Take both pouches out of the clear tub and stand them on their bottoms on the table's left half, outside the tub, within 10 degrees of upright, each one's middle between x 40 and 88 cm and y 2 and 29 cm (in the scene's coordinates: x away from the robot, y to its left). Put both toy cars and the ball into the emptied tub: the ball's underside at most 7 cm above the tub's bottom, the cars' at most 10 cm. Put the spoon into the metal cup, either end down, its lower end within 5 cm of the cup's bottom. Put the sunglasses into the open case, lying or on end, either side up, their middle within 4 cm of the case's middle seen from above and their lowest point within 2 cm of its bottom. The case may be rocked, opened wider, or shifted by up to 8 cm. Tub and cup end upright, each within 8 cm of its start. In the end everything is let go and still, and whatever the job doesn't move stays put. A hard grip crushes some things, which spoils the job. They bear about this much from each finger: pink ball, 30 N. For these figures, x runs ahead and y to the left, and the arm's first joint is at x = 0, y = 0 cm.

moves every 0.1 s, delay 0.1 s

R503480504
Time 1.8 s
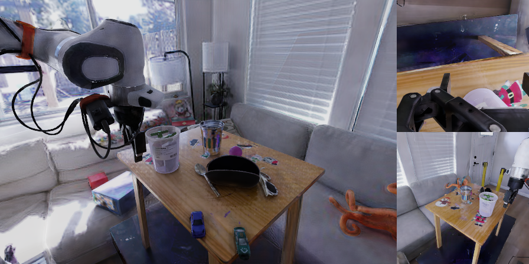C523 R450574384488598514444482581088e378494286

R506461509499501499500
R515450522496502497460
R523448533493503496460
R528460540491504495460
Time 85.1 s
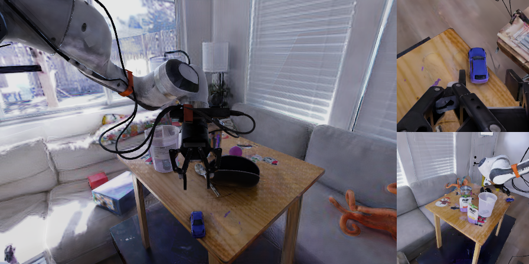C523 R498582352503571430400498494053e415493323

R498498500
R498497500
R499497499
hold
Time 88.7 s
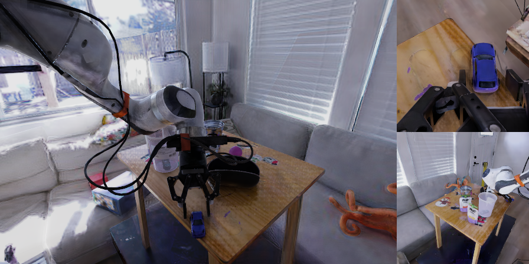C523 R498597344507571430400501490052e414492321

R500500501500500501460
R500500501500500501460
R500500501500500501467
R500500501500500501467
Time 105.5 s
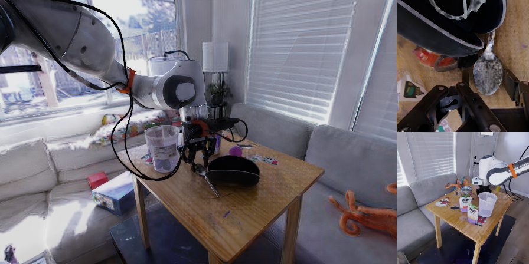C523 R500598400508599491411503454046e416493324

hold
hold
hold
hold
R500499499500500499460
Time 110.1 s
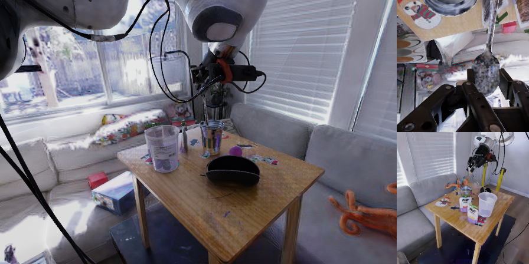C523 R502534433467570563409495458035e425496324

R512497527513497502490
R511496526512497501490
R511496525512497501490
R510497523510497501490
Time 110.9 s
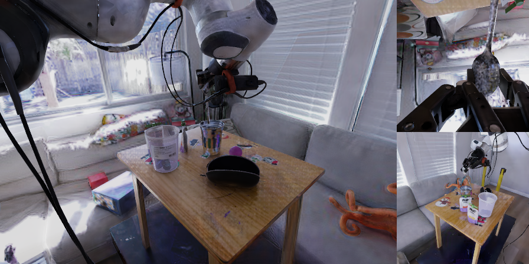C523 R505534442463557573410497456035e430499327

R509497518508498500490
R507497515507497499490
R507496512506497499490
R507496511505498499490
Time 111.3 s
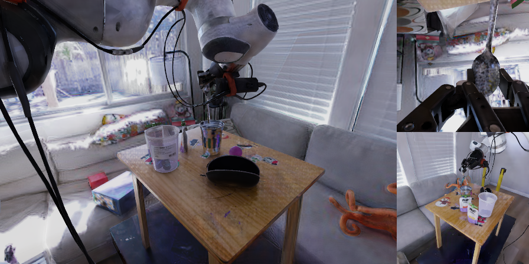C523 R506534444462554575410497456035e431500328

R506496510505498499490
R506496510505498499490
R505498508504498499490
R504500506
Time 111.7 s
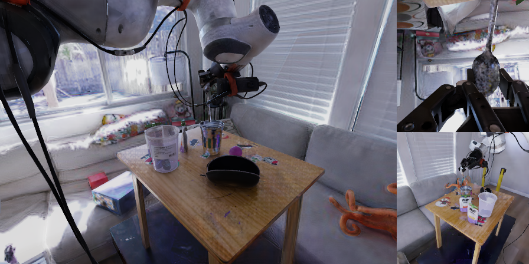C523 R507533445462552576411499455035e432500329

R502500504
hold
R498498500
R498498498
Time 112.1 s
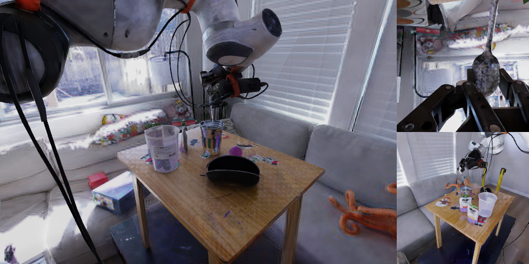C523 R508534447461551577411501455035e434502330

R497499498
R497500498
R497501498
R497501498
R497501498
R498501498
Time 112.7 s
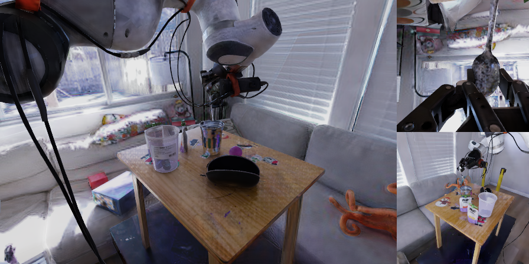C523 R508533447461551577411501454035e434502330

R498501498
R499501498
R499501498
R498515497
R497530496
R497539496
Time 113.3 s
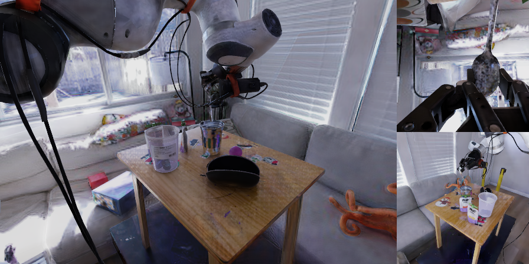C523 R507535447460551576411500454035e434502330

R498545497
R500547498
R500543498
R500538499
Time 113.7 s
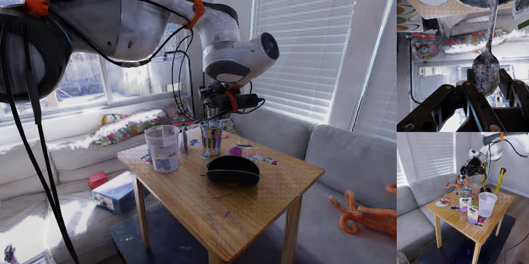C523 R506548446459552575412498453035e434502330

R501533500
R501527501501502498490
R502523502501502498490
R502519503501502498490
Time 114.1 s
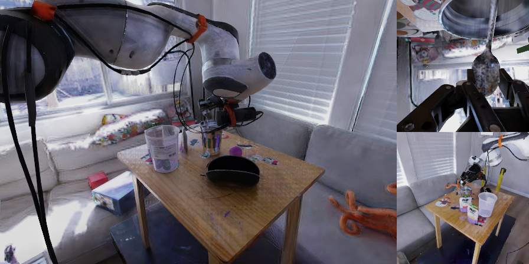C523 R505558444459551575412498453035e434502330

R503516504501502498490
R503514504501502498490
R504510505501501498490
R504510505501501497490
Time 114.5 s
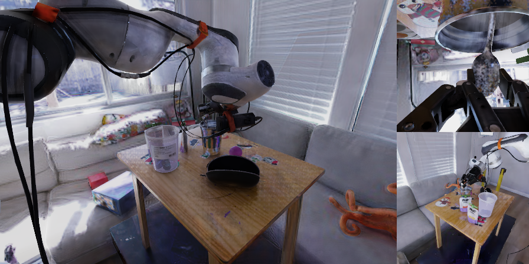C523 R505562444459551575412497453035e434502330

R504511505501501497490
R504513505501502498490
R504512506501502498490
R504509506501502498490
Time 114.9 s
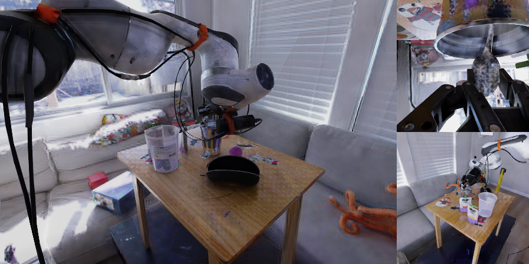C523 R505564444459552575412498453035e434502330

R504507506501501498490
R504505506501501498490
R505504506501501498490
R505504506501501498490
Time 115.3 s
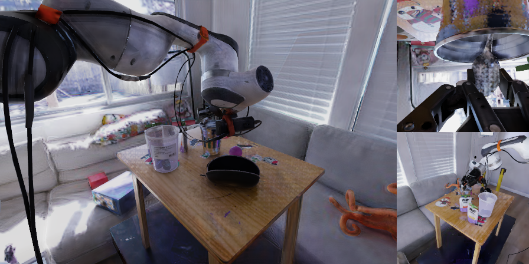C523 R505565444459552575412498453035e434502330

R504504506
R503503504
R502501503
hold
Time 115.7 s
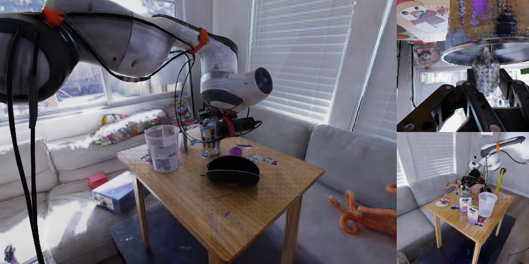C523 R506566445460552576411499454035e435502330

hold
hold
hold
R501500500500500500516
R501500500500500500516
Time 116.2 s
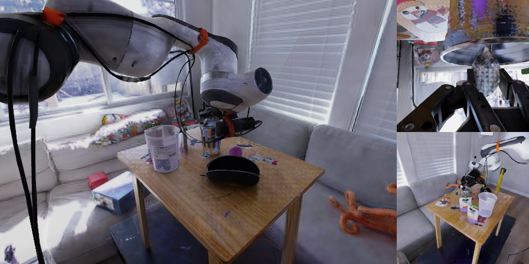C523 R506566445461552576411499454035e435502330

R501499500500500500516
R500499500500500500510
hold
hold
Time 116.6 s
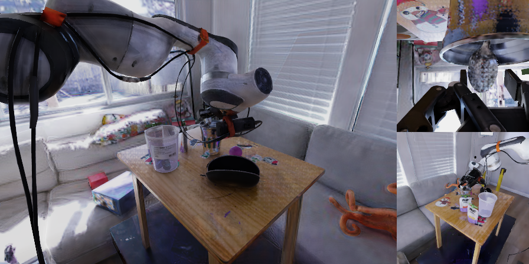C523 R506566445461552576411500454051e435502330

hold
hold
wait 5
R502485484499501498515
R504470469497502497515
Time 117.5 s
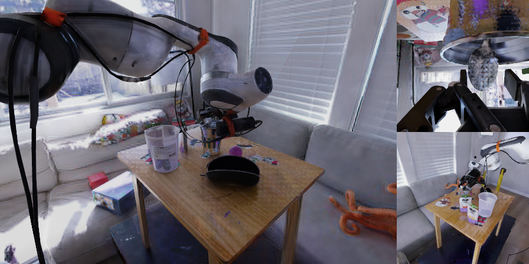C523 R506566445461552576411500454052e434502330

R499476455492505494512
R492487444487507493500
R483499444485507493500
R486509448482510491500
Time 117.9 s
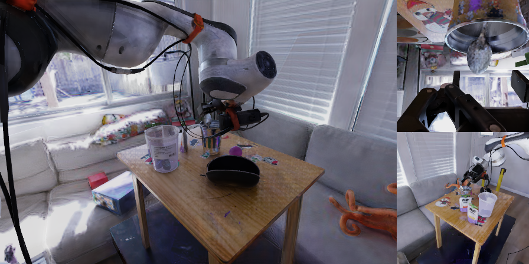C523 R509559436467557575410504458066e430499326

R491515451479512489500
R500516456477513488500
R504515460476513487500
R512515466476513487500
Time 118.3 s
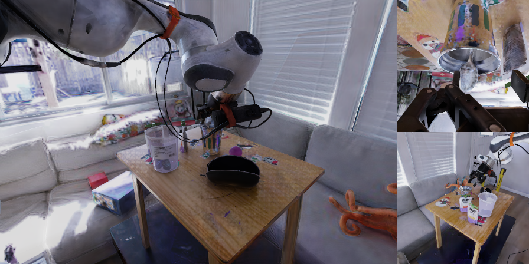C523 R510563425482574565406507465066e421494321

R518516471477513487500
R526520478477512488500
R530523484479512488500
R527520490483510491500
